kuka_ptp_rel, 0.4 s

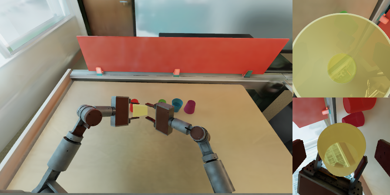R joints 109 -95 -101 -79 52 44 52, 545 -9 179, 64 71 -31, -43 0 -90, 78. L joints -99 -99 120 -103 -22 65 -102, 558 57 169, 45 -70 -55, 76 -2 65, 75. Torso joints 82. Base. Camera 61 2 812, 68 0 -73, 0 -100 0

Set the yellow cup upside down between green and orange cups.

R: PTP_REL {A1 3.00, A2 -0.39, A3 -2.74, A4 4.60, A5 0.84, A6 -3.28, A7 0.34}
R: GRIP(71.3)
L: PTP_REL {A1 -0.49, A2 1.62, A3 1.90, A4 0.00, A5 -0.42, A6 -1.50, A7 -2.52}
L: GRIP(33.6)
